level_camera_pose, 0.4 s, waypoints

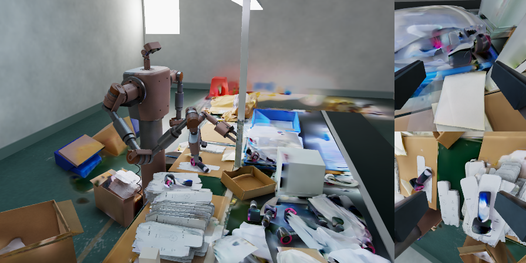R 1 645 1420, 10 91 39, -8 40 -91, 78. L 274 750 1915, 77 49 -40, -45 -2 -89, 78. Camera 907, 0 34 94, 100 0 0
R500661605510591539492540409078 L569688729577549460455498411078

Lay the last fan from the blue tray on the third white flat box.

L572703727586522454454494411078
